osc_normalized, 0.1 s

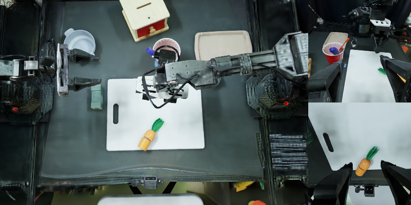R -46 -26 167, -2 15 -99, -13 -98 -15, 45. L 24 147 259, 6 -98 -19, -99 -9 14, 62. Camera -223 -18 982, 20 0 -98, -2 -100 0

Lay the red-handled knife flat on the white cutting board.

[0.058, -0.007, 0.040, -0.032, 0.038, -0.022, -0.46, 0.012, -0.013, -0.015, 0.064, 0.005, 0.004, -1.00]
